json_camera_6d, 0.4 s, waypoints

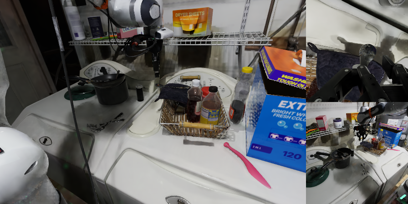R 19 -141 772, 7 85 52, 3 -53 85, 30. Camera 452, -7 -86 -51
{"arm": {"position": [0.019, -0.141, 0.772], "rotation": [-0.997, 0.046, 0.067, 0.033, -0.527, 0.849], "gripper": 0.030}}

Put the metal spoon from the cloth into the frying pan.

{"arm": {"position": [0.025, -0.090, 0.798], "rotation": [-0.994, 0.023, 0.107, 0.080, -0.513, 0.855], "gripper": 0.054}}
